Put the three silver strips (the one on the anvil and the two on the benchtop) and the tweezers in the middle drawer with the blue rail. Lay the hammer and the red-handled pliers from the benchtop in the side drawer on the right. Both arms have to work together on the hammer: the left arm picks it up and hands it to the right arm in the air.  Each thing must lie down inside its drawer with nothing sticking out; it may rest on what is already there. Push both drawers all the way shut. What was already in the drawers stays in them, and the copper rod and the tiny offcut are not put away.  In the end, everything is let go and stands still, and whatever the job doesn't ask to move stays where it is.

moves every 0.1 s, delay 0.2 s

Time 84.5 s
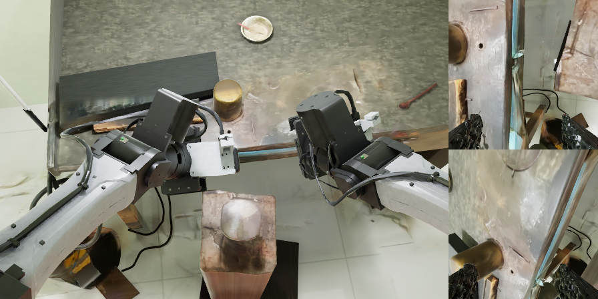C566 R534688341483577561527564428060 L487688329531588535511534406059

R530539460481500485500
R529537461481500486500
R527534464483500487500
R522525471486500489500
R517518478489500491500
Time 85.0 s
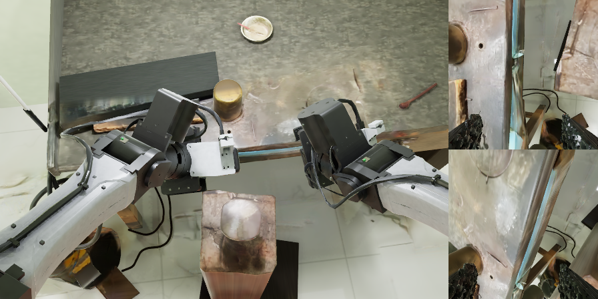C566 R537694335488583555530555423060 L487688329531588535511534406059

R513512483491500493500
R510509487493500495500
R507507490495500496500
R505504494496500498500
R502503496
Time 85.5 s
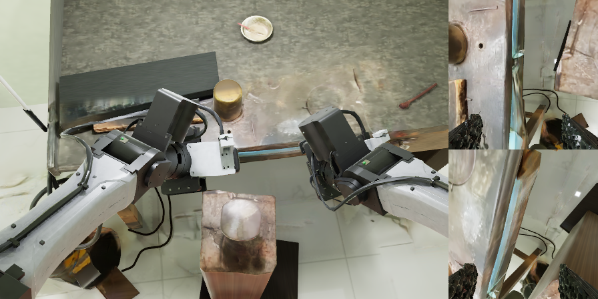C566 R541697331494587549534548419060 L487688329531588535511534406059

R501501498
hold
R498500501
R498499501
R498499501
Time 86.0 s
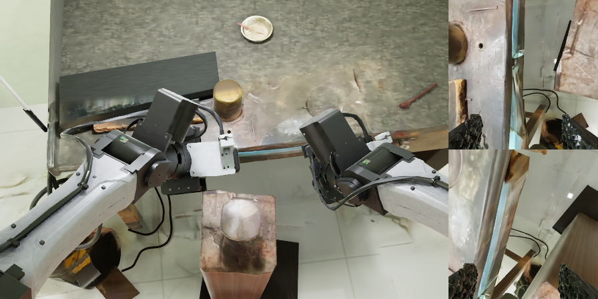C566 R542698330496589546535545418060 L487688329531588535511534406059

R498499501
R498499501
R498499501
R498499501
R498499501
